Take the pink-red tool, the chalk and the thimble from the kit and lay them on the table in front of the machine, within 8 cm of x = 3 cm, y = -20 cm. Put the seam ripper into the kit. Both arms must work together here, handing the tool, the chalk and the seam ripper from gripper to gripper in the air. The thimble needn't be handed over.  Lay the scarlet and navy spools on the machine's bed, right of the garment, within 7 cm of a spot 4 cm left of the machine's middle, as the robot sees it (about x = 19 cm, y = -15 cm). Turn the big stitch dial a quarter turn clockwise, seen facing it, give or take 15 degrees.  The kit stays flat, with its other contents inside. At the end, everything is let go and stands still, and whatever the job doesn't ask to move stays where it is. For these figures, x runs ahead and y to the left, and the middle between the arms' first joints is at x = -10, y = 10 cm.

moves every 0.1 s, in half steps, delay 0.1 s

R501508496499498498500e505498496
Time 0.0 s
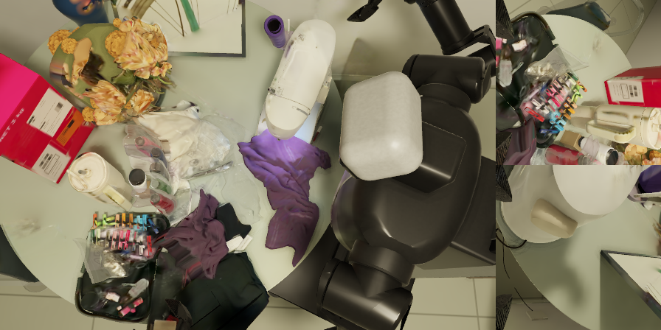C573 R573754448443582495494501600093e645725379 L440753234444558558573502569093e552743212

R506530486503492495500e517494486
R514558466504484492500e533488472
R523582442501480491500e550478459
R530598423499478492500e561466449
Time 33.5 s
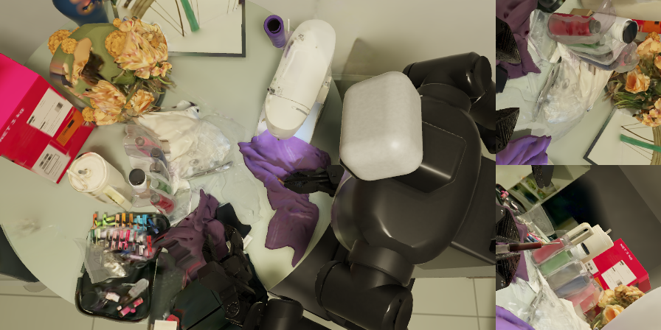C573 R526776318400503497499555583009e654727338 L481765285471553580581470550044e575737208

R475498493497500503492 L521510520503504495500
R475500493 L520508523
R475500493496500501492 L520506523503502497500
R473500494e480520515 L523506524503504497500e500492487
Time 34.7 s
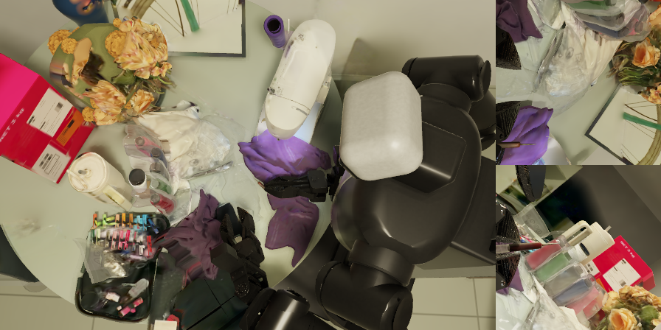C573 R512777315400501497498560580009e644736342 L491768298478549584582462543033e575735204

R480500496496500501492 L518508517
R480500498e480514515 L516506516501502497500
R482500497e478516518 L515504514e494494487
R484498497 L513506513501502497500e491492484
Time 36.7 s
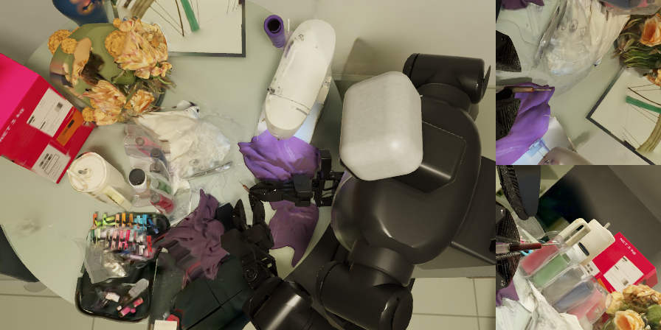C573 R502777312400500499499564577009e633742346 L499770307483547586582457539028e573733201

R494500500 L508504506
R496500501 L505502503
L501502502
hold
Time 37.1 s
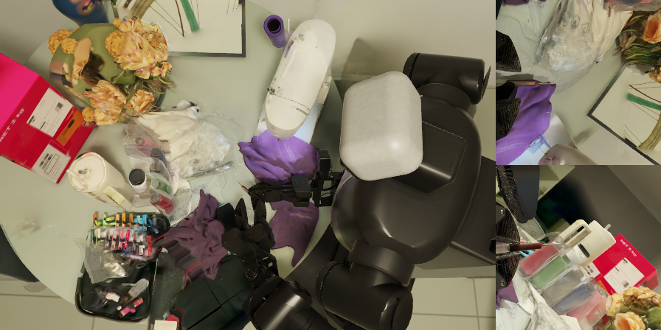C573 R502777312400500499499564577009e632743347 L500771308485547587581456538028e573733200

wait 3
L498504507
L496506514
L497506516
L496506514
L496506514
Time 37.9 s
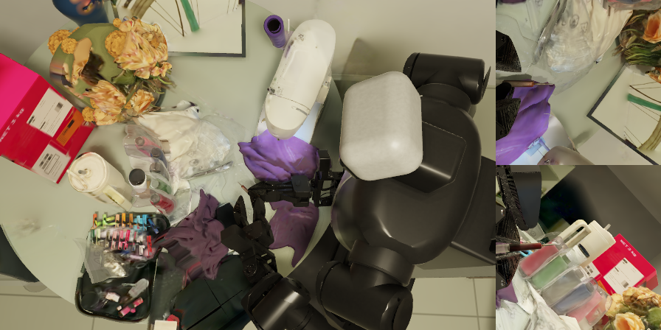C573 R502777312400500499499564577009e631743347 L499772311484547587581456538028e571734202

L497506511
L497506511
L497504509
L497502509
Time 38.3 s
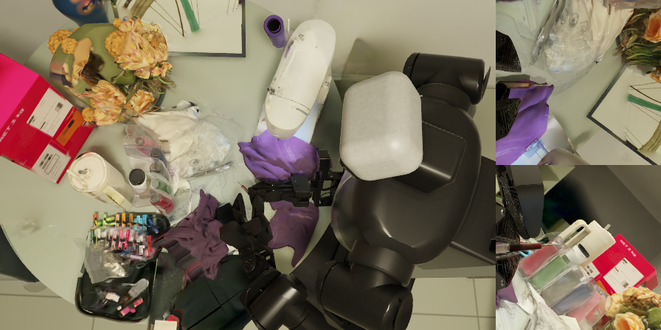C573 R502777312400500499499564577009e631743347 L498773313484547587581456538028e570736203

L499504509
L499506509e487502498
L499506509e487502498
L499504509
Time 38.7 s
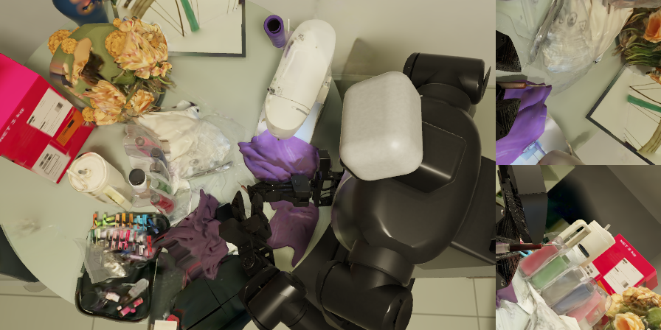C573 R502777312400500499499564577009e631743347 L498774314484547587581456539028e568737203

L499502509500502500500
L499504509
L499506509
L499506509
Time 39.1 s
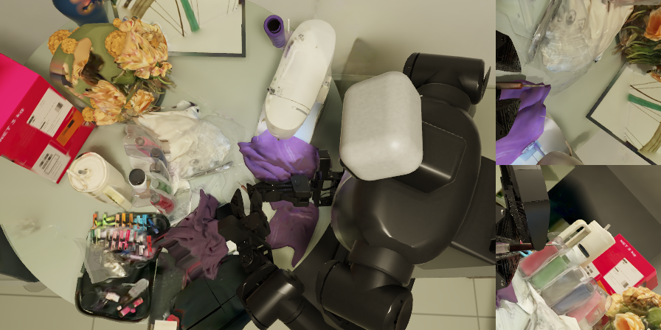C573 R502777312400500499499564577009e631743347 L497774316485547587582456538028e567737204

L499502504
L501500502500500500472
L501500502500500500472
L501500502500500500481
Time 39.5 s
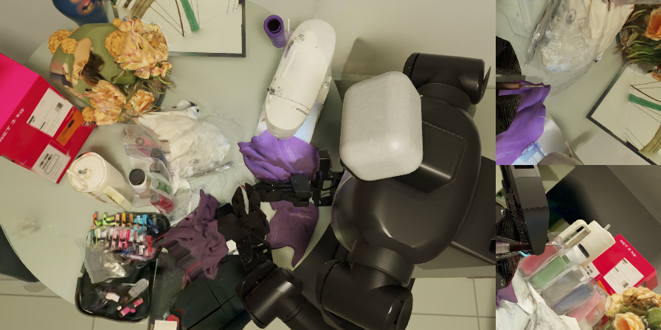C573 R502777312400500499499564577009e631743347 L497775317485547587582456538009e566738204

L500500500500500500491
L500500500500500500491
L500500500500500500491
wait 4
R500500500500500500520
R500500500500500500520
R500500500500500500517
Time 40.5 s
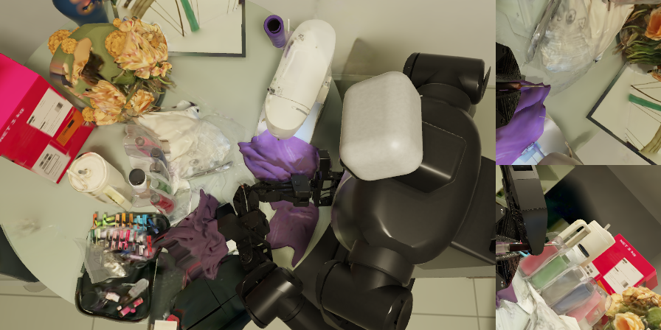C573 R502777312400500499499564577021e631743347 L497775317485547587582456538009e566738205

R500500500500500500507
hold
hold
hold
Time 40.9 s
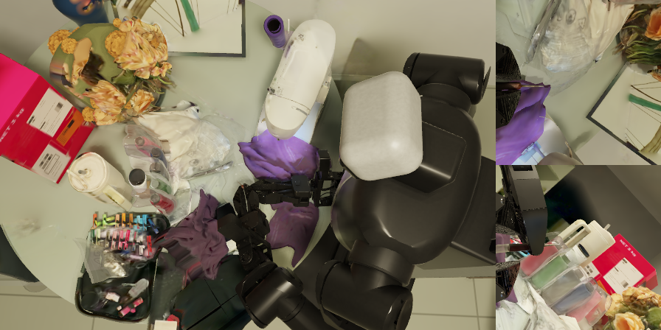C573 R502777312400500499499564577027e632743347 L497775317485547587582456538009e566738204

hold
R511500501 L497500499
R524500503 L494500496498502501491
R533502504 L492502494
R534502502502498499500 L492500494497502503491
R532502502 L492502494
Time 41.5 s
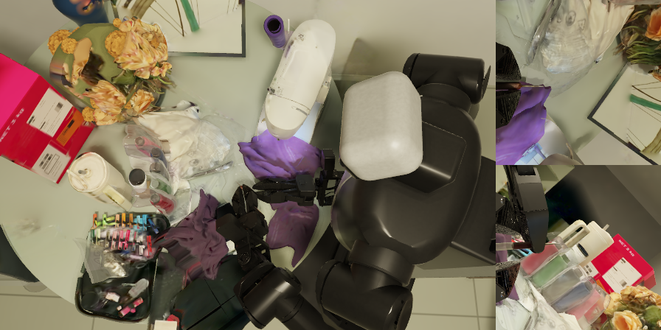C573 R506777313400499498498563577027e634741348 L496775316486548586582457537009e565738204

R532502502 L492500494498502501491
R532502502 L491500492498502501491
R534500502501500497500 L489500493497502503491
R525502500 L492502496
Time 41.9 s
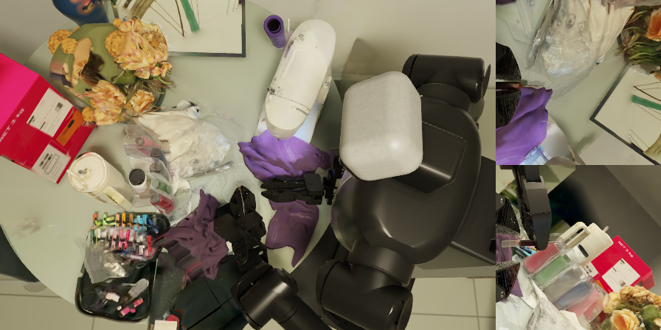C573 R512777313400500498498563578027e638739350 L495775315486549586583459537009e562738204

R522500503502500499500 L487502492494504502491
R526500508504498499500 L481504485492506502491
R532502509506498498500 L471500482494506506491
R531500511 L473502481493506504491
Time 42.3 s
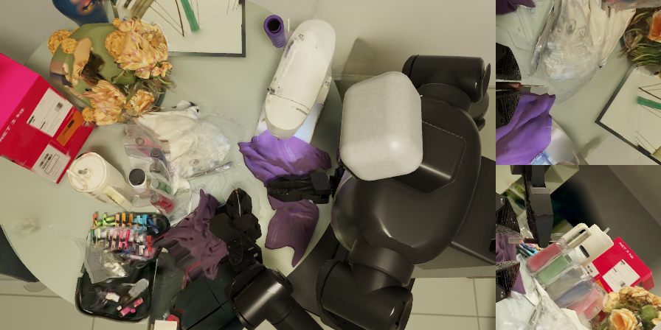C573 R517777314400500497498561580027e641737352 L492775313488552584585462535009e557738202

R531500511504500499500 L474504479491506505491
R531500511 L473502481491506505491
R531500511506500498500 L473504481491506505491
R521500508 L479502486495504504491
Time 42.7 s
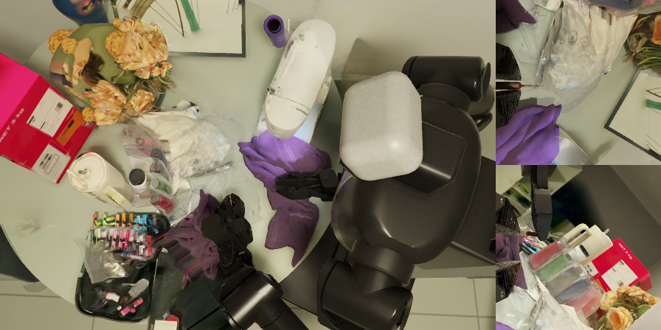C573 R523776316400501496497558581027e644735354 L487776309490557582588467534009e551737200

R522500510504500499500 L481502485493506504491
R526500510 L477502482491506505491
R531502513506500498500 L473502481491506505491
R529502512506500498500 L473504481493506504491
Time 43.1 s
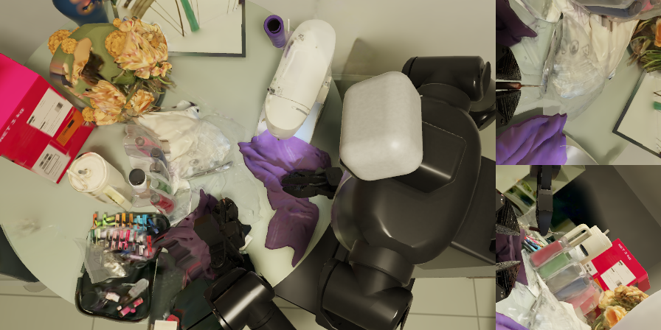C573 R528776317400501496497556583027e647732356 L483777306492561579590471532009e544735199

R530500514506500498500 L473504481491506505491
R529498512506500498500 L475504483491506505491
R529500512506500498500 L475502483493508504491
R522500510 L481502487495506504491
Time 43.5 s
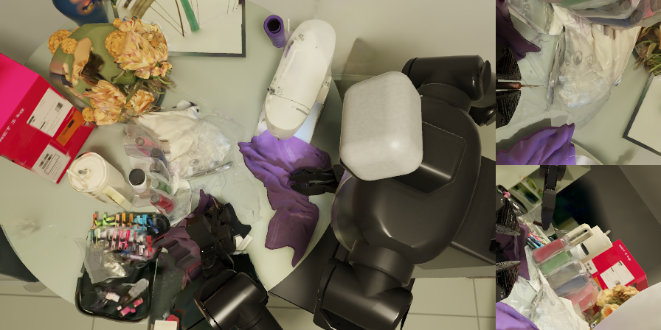C573 R533776319400502496497553585027e650730358 L478777303494565576592475529009e538733197

R523500512506500498500 L479502486493504504491
R524498515508500499500 L481504485493506504491
R527498519508500499500 L475504481491506505491
R527500519510502499500 L475504481491506505491
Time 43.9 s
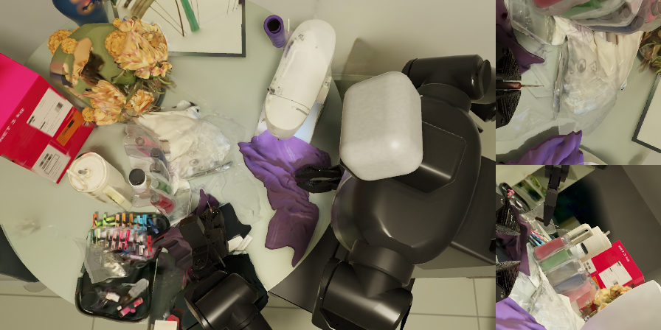C573 R537775321400502496497549587027e652727360 L474778300495568573594479526009e533730195

R527498519510502499500 L473504481491506505491
R527498519508502498500 L475504483491506505491
R527498519508502498500 L475502483491508505491
R521498512506500498500 L481502487495506504491
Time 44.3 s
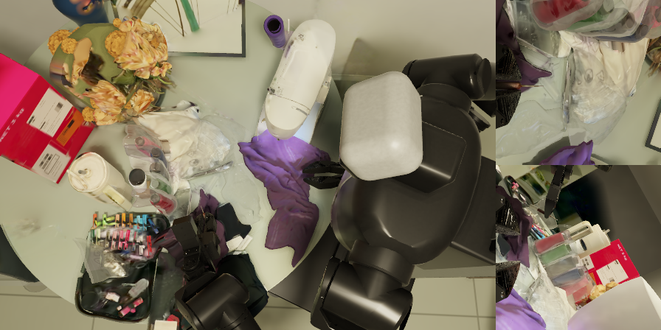C573 R542775324400503497499544590027e655724362 L469778296495572569596483524009e528727194

R519500515508500499509 L479502486495504504491e485492499
R521498520512502498509e518480496 L480504483492506502491
R524500524514504498507e520478496 L475502483491506505491
R524498524512504498500 L475504481491506505491
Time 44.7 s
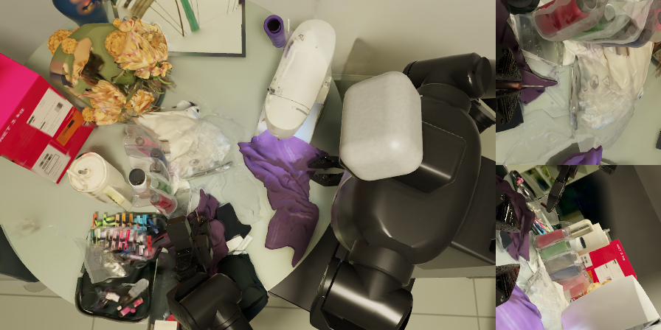C573 R546774327400504498500536593035e658720363 L465779293496575566597488520009e523723193

R522496522512502498500 L475504483491506505491
R522498522512502498500 L475504481491506505491
R519498519510502499500 L481502485495506504491
R517498520510504499506 L481502485493506504491
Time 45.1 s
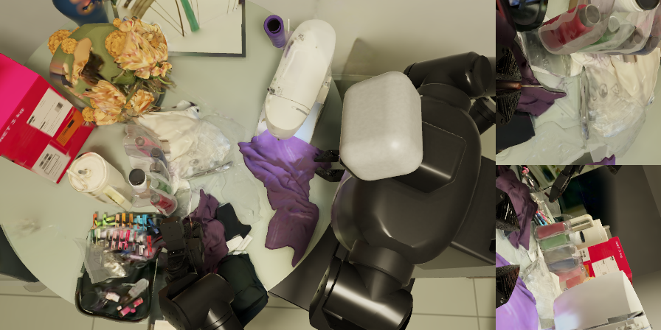C573 R550773331400505500501528596036e660717363 L460779290497578562598491516009e518720192

R518496524514504498506 L478504484491506505491
R519496525515504500505 L475504483493506504491
R521498527515504500500 L475504481492506502491
R521498527514504498500 L475504481490506503492
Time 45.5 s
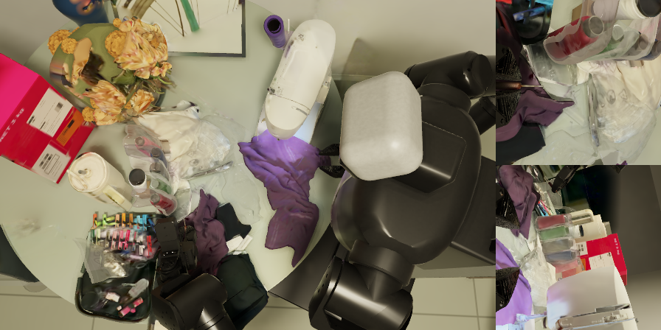C573 R554772335400505503504519598041e662714364 L456780286497582558599495512009e515717192

R515498520511502496500 L479502486493504504492
R512496519512502498506 L481504487495504504492
R514494523515504500506e513482487 L480506483493506504492
R517496528516504499505e515480487 L475506481491506505492
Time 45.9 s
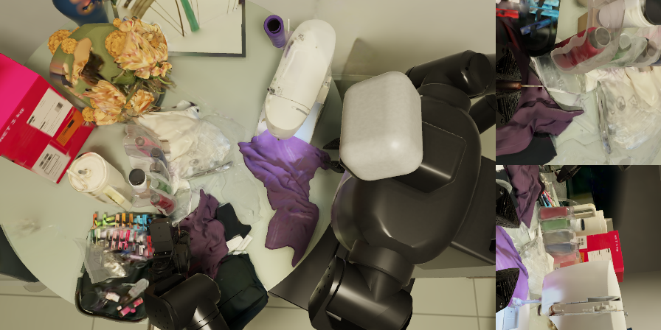C573 R556771339400506505506509599045e664711364 L451781283497584554600498509009e512714192

R517496528516506497500 L475506483493506504492
R517498528514506498500 L475504483493506504492
R515494527515504500506 L477506480490506503492
R516494529516504499506 L475506483492506502492
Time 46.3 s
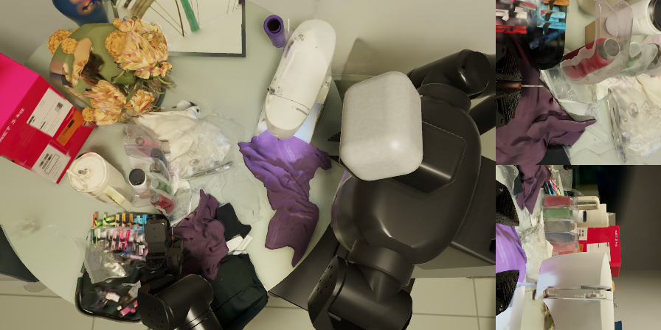C573 R559771344401506509509498600048e667707362 L447782280496587549600502504009e509712193

R516494529518506498505 L475508483493506504492
R515494527518506498500 L475508481493506504492
R512494524514504498500 L480506483493504504492
R511494526514504498505 L478508484493504504492
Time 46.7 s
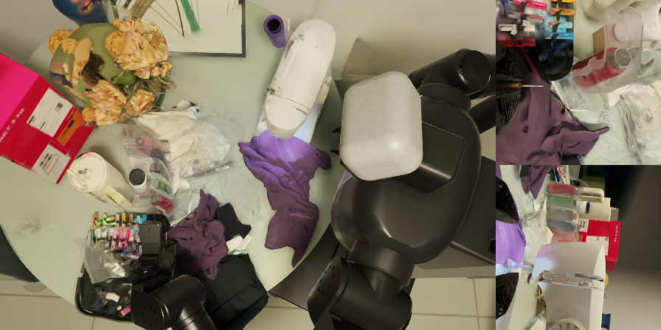C573 R562770349401505512512487599052e668704361 L443783277496589545600504501009e507711194

R512490525516504499505 L478510484492506502492
R513490527518506498500 L475510483492506502492
R511490528518506498500 L476508485495506504492
R509494520512504498500 L484506490
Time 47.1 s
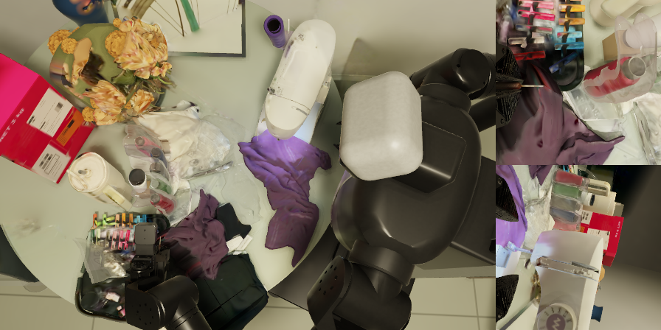C573 R564768354401505516514475596057e670701360 L438785274495591541600507496009e505710195

R507492521514504498505 L486510488494502502492
R506488525518504496505 L481512485492504502492
R507486529520506496500 L479512488495506504492
R509486527520506498500e509480476 L479512486495504504492
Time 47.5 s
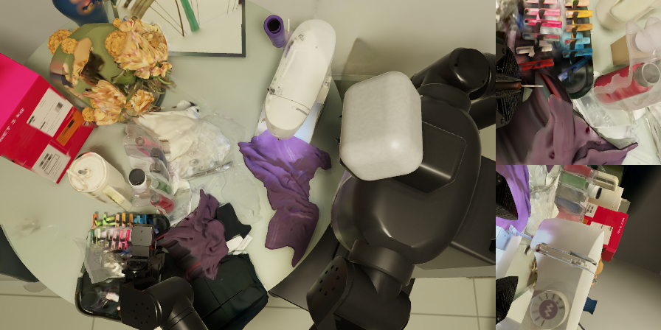C573 R565766359402505520517462591061e671697358 L433787271494593537599509492009e503710197

R506484525518506498500 L479516486494504502492
R503482528520506496500 L479516488494504502492
R502480527520506496500 L479516486494504502492
R502482525518504498500 L481514487494504502492
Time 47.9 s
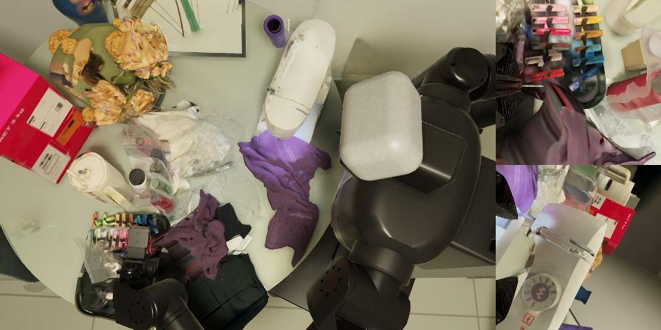C573 R566763363403504523519451585061e673694354 L430790268494594534599510490009e502710198

R500484521518504496506 L484514488497502503492
R498484520516504497506 L485514492497504503492
R499484515514504498505 L486514490
R499486517512504498500 L489512493496502501492
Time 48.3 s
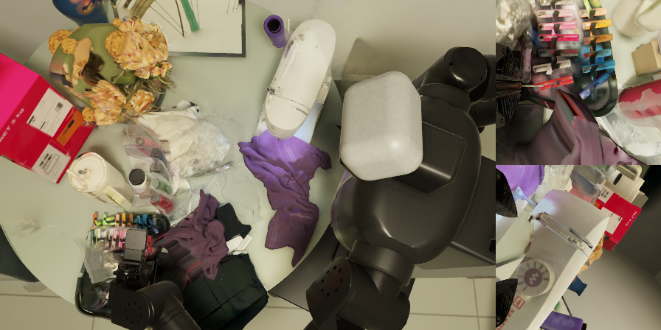C573 R565760367404503526520440577066e674690351 L426793266493595531598512486009e501711200

R500486515510504499500 L489510491
R500488513510504499500 L490508495498502501492
R501492508508502498500 L492506494
R501492508508502498500 L492506496498502501492
